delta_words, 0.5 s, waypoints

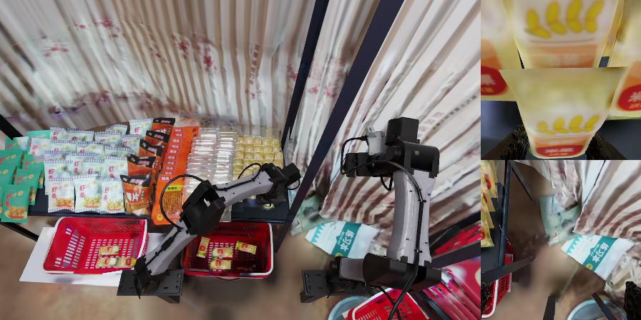R 380 663 428, -2 89 46, 100 1 1, 94. L 128 940 449, 3 98 19, 100 -4 4, 41. Camera 1415, 2 83 56, 100 -2 0

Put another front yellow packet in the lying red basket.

R right 0 open 1 L right 2 down 1 away 2 tipaway 0 close 12
